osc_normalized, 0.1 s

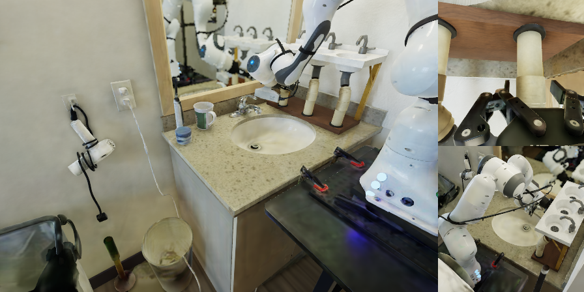R 649 -207 118, 23 -83 -50, 96 27 -1, 70. Camera -159 633 489, 74 -40 -55, -48 -88 -1

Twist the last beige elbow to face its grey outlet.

[0.000, 0.000, 0.000, 0.000, 0.000, 0.000, -0.59]
